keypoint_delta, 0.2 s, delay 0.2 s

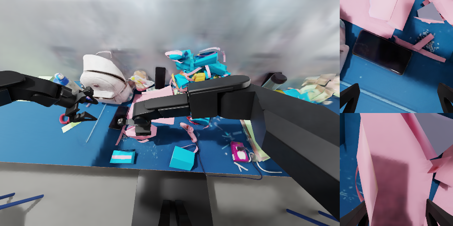R -126 520 204, -9 100 -1, -8 1 100, 62. L -349 425 258, 40 91 12, 29 0 -96, 90. Base. Camera 602, 0 87 50, 100 0 0

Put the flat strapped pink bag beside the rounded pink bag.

R500501500503499484499500516 L500500500501500496499500504 B500500500
